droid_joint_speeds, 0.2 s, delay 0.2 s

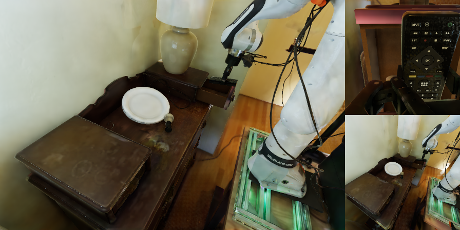R joints -25 6 -30 -135 13 143 -65, 306 -419 137, 9 1 -100, 0 100 1, 57. Camera 225 557 604, 28 -71 -64, -89 -44 9

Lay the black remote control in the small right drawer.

[-0.09, 0.23, 0.19, 0.13, 0.29, 0.14, -0.14, 0.81]
